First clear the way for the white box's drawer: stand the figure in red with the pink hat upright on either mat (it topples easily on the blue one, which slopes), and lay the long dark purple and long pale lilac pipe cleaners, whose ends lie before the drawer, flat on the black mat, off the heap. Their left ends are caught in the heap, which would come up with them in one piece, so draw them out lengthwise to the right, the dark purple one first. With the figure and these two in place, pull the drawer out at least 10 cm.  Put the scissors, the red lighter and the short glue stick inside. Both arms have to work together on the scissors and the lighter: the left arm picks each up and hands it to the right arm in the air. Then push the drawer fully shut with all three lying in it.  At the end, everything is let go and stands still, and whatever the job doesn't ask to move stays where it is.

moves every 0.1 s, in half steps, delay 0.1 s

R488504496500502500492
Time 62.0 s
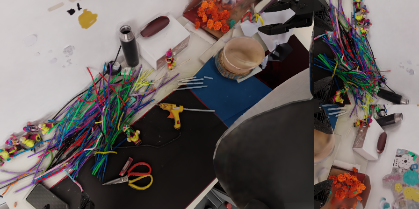C572 R596632382427559535543500590093e644613278 L433633230473561575594501533092e531613172

R476508491500502500492
R445518479498504499485
R426526471498506496488e501490470
R403530461498506499484e505486465
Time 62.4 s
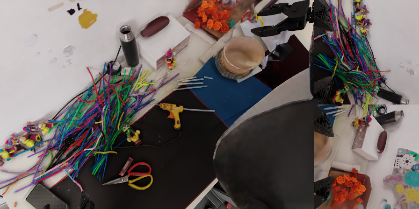C572 R591634381429559537546500589084e642614276 L433633230473561575594501533092e531613172

R400536452497506497489
R394536450496504499485
R391532453498504499490
R390532455498506499485e497502500
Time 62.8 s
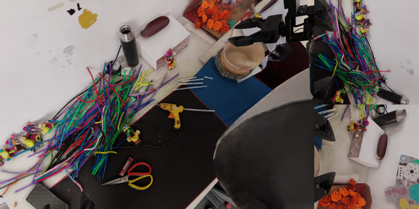C572 R570642373433561542552499585065e640613270 L433633230473561575594501533092e531613172

R387532452497506500489e498506512
R392534449496504499485
R390532452496506499489
R393524457497506500491
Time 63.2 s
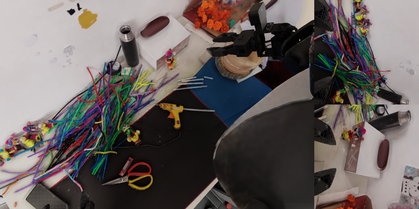C572 R550650365438564545558499581049e637615270 L433633230473561575594501533092e531613172

R400522461499504502500e465522521
R427518472e483514525
R454514481498500499500
R481506492
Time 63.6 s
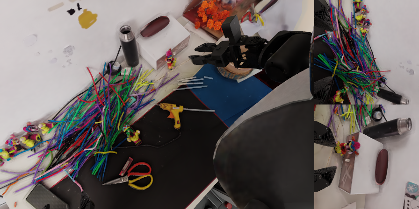C572 R534654359439564547561500579042e630619273 L433633230473561575594501533092e531613172

R490500497
hold
hold
R493500505500488500500
R490498510501474498500
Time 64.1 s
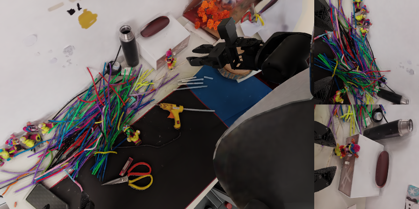C572 R532655358439565545560501580042e629620276 L433633230473561575594501533092e531613172

R486496524503452497500
R479496529503436497500
R482496542505430494500e555460683
R480498541503428493500e537444681
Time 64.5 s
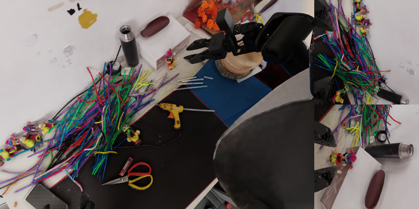C572 R527654359426565519525501597042e637618298 L433633230473561575594501533092e531613172

R480498543505428494500
R479500539502428494500
R480502535501428493500
R477498538502430494500
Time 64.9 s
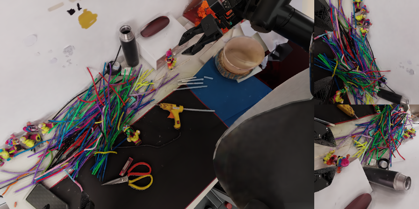C572 R522654364429567479471500596042e637607330 L433633230473561575594501533092e531613172

R474500538502430494500
R473498540502428494500
R470498535503434497500
R468498531503442497500
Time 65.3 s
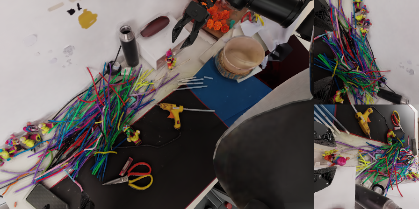C572 R518654369452569447426501567042e616601349 L433633230473561575594501533092e531613172

R473510511500464497500
R474516497500484497500
R487528482e481492505
R486530473e499496502
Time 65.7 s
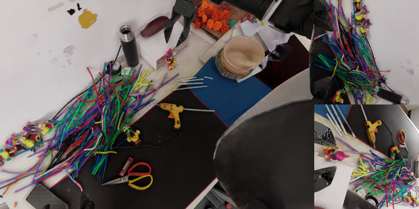C572 R514656371466570437413501549042e595597353 L433633230473561575594501533092e531613172

R493532474
R489530473
R490524477
R495520481
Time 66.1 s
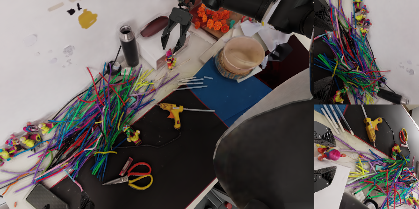C572 R511661366466571438413501549042e595597353 L433633230473561575594501533092e531613172

R499510492500500500494
R501504496500500500494e505492507
R501502498500500500488e504490508
R503500503501498498488
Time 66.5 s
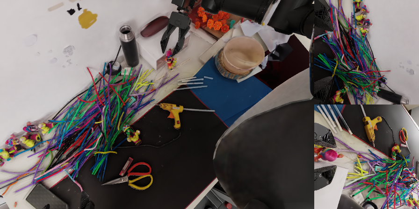C572 R510664364466570437413502549037e595597353 L433633230473561575594501533092e531613172

R500498500500500500488
R500498500500500500488
R503502500500500500488
R503502500500500500488
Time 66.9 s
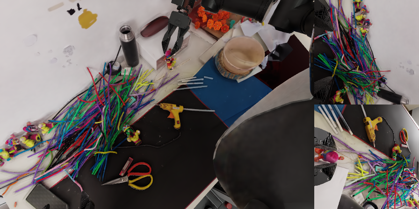C572 R510663364467570437412502548026e595597353 L433633230473561575594501533092e531613172

R502502501500500500488
R500502500500500500488
R500500500500500500494
R498500499500500500494
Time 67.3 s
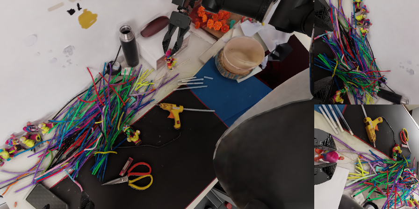C572 R510664364467570437412502548024e595597353 L433633230473561575594501533092e531613172

R498492499500500500494
R500484500500500500504
R502466494
R504454488
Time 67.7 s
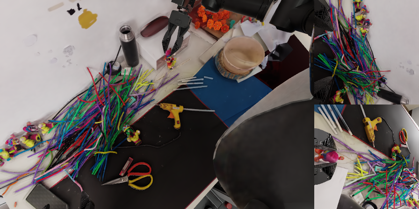C572 R510662364467571437413502549024e597596354 L433633230473561575594501533092e531613172

R509444463500502503500
R512440440499506502500
R512450412500508500500e585490499
R504460396502508501500e573492495
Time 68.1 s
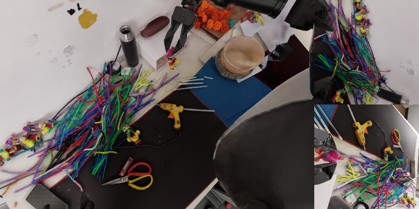C572 R511651356464570439415502553024e609596354 L433633230473561575594501533092e531613172

R493480381502506501500
R478492377500506500500
R468496377499508502500
R463500377499508502500
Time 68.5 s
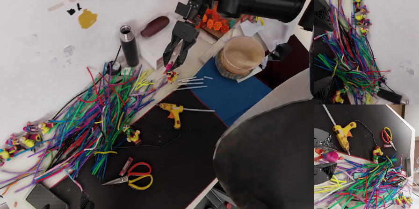C572 R508647334459571443420502560024e617597352 L433633230473561575594501533092e531613172

R461504376499508502500
R458502376499508502500
R463504377499508502500e458556453
R463506377499508502500e453558447
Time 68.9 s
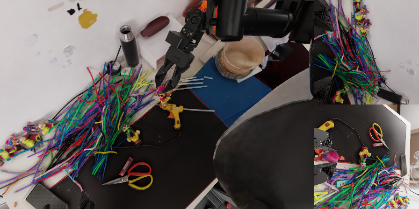C572 R501649314455571446424502565024e613603348 L433633230473561575594501533092e531613172

R468522387497508500500
R472534401499506502500
R484542431
R492540450498502499500
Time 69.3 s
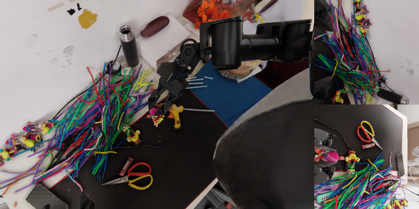C572 R493654291451571449429501570024e605613337 L433633230473561575594501533092e531613172

R495532481
R499518489
R498508499
hold
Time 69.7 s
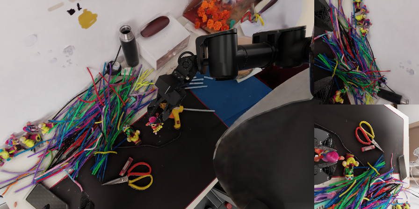C572 R492659287451571449430502571024e604616333 L433633230473561575594501533092e531613172

hold
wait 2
R499502502
R499506502
R500506500
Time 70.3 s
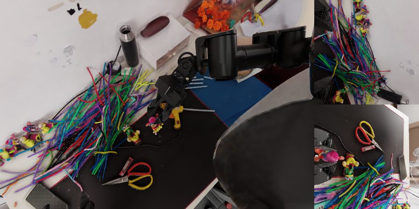C572 R492660287451571449430502571024e604616333 L433633230473561575594501533092e531613172

R500508500
R500508500
R500508500
R501508498
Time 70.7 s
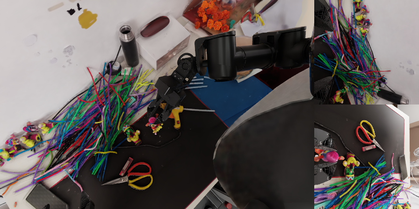C572 R492661287451571449430502571024e604616333 L433633230473561575594501533092e531613172

R501508498
R502506501
R500500500
hold
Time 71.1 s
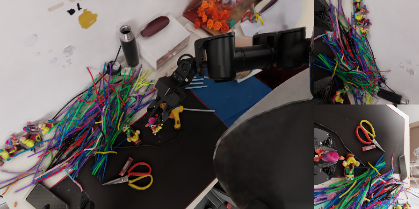C572 R492661286450570449430501571024e605616332 L433633230473561575594501533092e531613172

R500498500
hold
hold
R502500501500500500514
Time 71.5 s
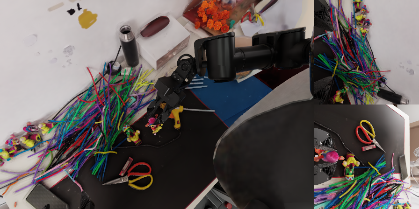C572 R492661286450571449430502571024e604616332 L433633230473561575594501533092e531613172

hold
hold
R502498501500500500494
R502498501500500500495
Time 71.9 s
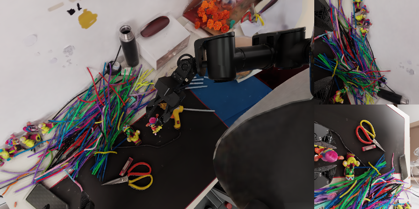C572 R492661287451571450430502571035e604616332 L433633230473561575594501533092e531613172

hold
R499498502499500502509
R499498502499500502509
R508494506500500500507
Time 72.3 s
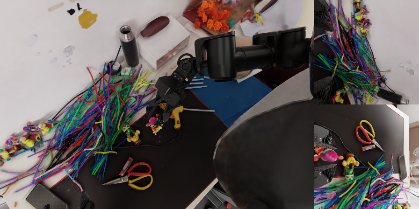C572 R492661287450570449430501571033e604616332 L433633230473561575594501533092e531613172

R514486511
R521472528
R527466543503502500500
R538476571505504497500
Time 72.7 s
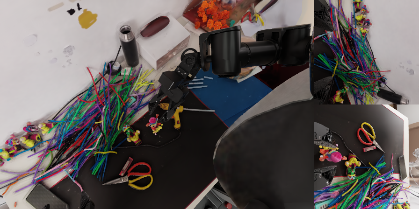C572 R495658290451571449430502571039e608614335 L433633230473561575594501533092e531613172

R541484587505504497500
R539510611509508495500
R539528614511510493500
R539554614509510489500
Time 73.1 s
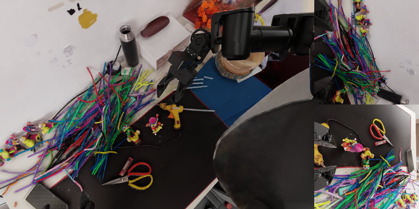C572 R503657308452575455432501574039e616609341 L433633230473561575594501533092e531613172

R536566611508510491500
R535574610508510491494e523492500
R536574609509510489494e514496498
R527566591508510491488
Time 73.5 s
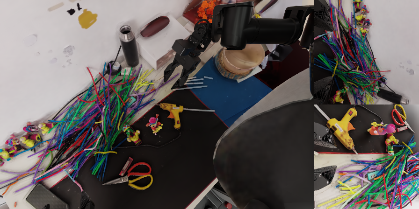C572 R510669330454580462437501578037e622605343 L433633230473561575594501533092e531613172

R521558579509510492490
R510538552507506495493
R502522530505504497500
R497508510
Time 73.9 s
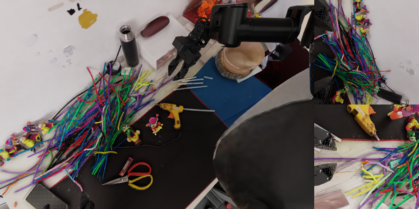C572 R514680344457584469442500581026e622605343 L433633230473561575594501533092e531613172

R497502503
hold
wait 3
R497508503500500500494
R497518503500500500494
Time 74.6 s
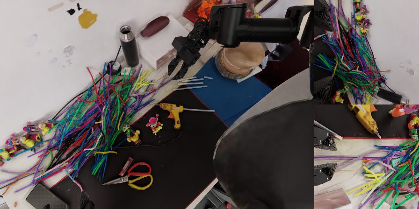C572 R514680344457585470442500582025e622605343 L433633230473561575594501533092e531613172

R497530500500500500495
R498536499
R501530498
R503522497
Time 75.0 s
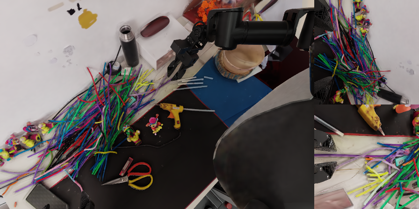C572 R513686345456585470442499581020e620606342 L433633230473561575594501533092e531613172

R503510497500502500494
R501506496498500499494
R501502496497500500490
R498500499499500502491
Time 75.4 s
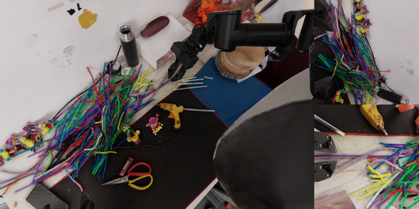C572 R514688345457585470442500582015e620607342 L433633230473561575594501533092e531613172

R501500498500500500492
R503502497500500500495
R501500498500500500495
hold
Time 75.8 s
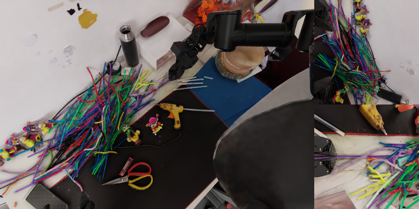C572 R514688345456585470443500582003e620607342 L433633230473561575594501533092e531613172

hold
hold
R500500500500500500504
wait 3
R505500504500500500507
R508498506
R518496512501500498500
R525496517503500497500
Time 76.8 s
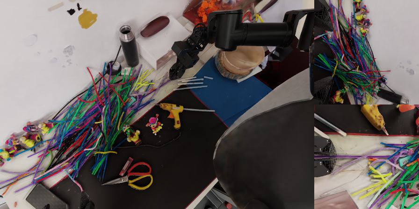C572 R515688346457585470442500582003e621606342 L433633230473561575594501533092e531613172

R534494525503500497500
R540492527503500497500
R548490533502500494500
R551488536503500493500
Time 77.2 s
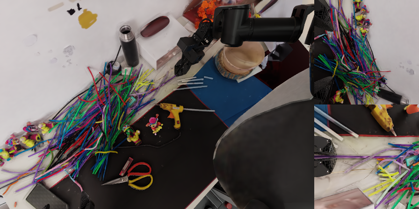C572 R521687350458586471442499582003e625604343 L433633230473561575594501533092e531613172

R553488540505500494500
R554486538505500494500
R559486545505502494500
R559484548505502494500e536474500
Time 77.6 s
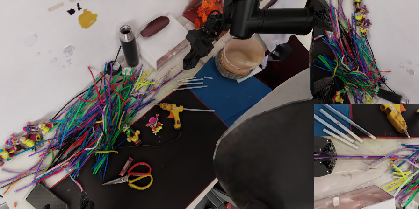C572 R533684359463589475443500582003e632597346 L433633230473561575594501533092e531613172

R564482551503504493500e536474500
R563480553505506494500
R566474558508508491500
R566470558507508488500
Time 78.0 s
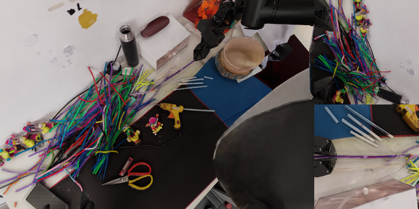C572 R546680369467592479445500584003e639591347 L433633230473561575594501533092e531613172

R561456555510508485500
R561448552513508480500
R555434544516504477500
R550422543517504473500
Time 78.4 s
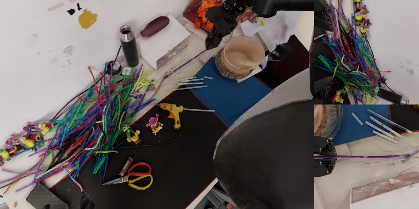C572 R560672380479597487451501587003e644581349 L433633230473561575594501533092e531613172

R543416527510500485500e517452508
R536416513503496500500
R529434483496492512500
R518452453488488521500
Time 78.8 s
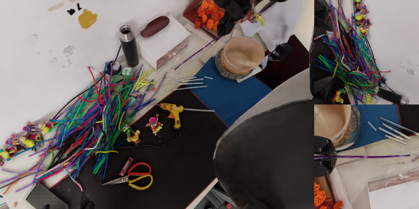C572 R569656384486599492450500587003e648568351 L433633230473561575594501533092e531613172

R507484415486486517500
R501506400490488510500
R490524372488484508500
R486526373489484507500
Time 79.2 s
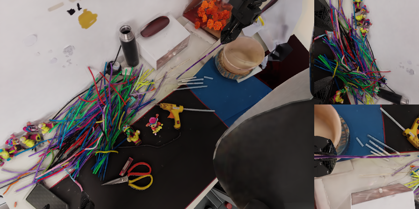C572 R568652367475595483442499582003e652547351 L433633230473561575594501533092e531613172

R483528368489484507500
R480528371490484510500e499518502
R482530370490484510500e502534501
R482532373490484510500
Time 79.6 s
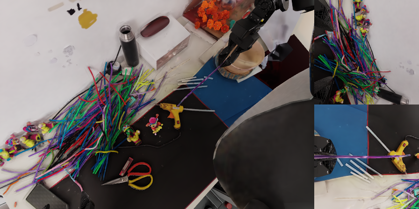C572 R564658342472592474433500575003e652549350 L433633230473561575594501533092e531613172

R479532370490484510500
R480536371488484508500
R479536367487486510500
R479538370487488510500
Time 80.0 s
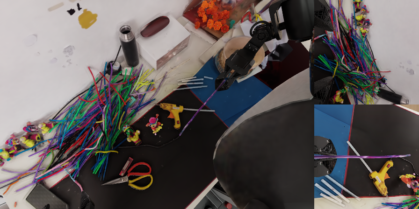C572 R560665318469589466425500566003e654565347 L433633230473561575594501533092e531613172

R479544373489488507500
R476550380492492504500
R471552392495496503500
R473556412
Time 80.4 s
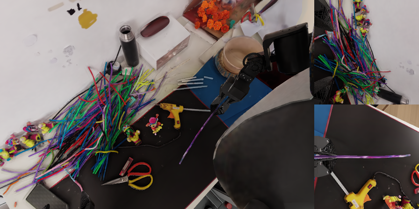C572 R555674295468586460421499561003e653586338 L433633230473561575594501533092e531613172

R483550438
R489542460e489542466
R493528484e496524476
R499516489
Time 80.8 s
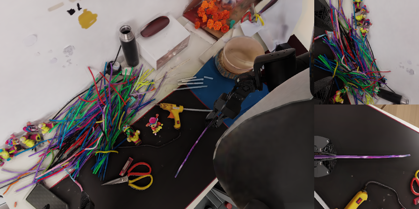C572 R552683284467585459421499561003e650598330 L433633230473561575594501533092e531613172

R501508498498500499515
R501502498497500500515
R500500500499500502512
hold
